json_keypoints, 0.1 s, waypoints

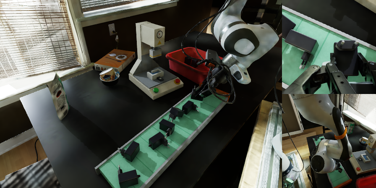R 359 -131 83, 51 19 -84, 31 -95 -2, 39. Camera 191 502 535, 51 -63 -59, -80 -60 -4
{"arm": {"points": [298.2, -153.7, 183.5, 349.5, -102.7, 83.3, 368.2, -159.1, 81.8]}}

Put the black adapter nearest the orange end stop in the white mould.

{"arm": {"points": [313.2, -172.5, 219.5, 366.7, -115.6, 127.9, 377.2, -132.8, 125.6]}}
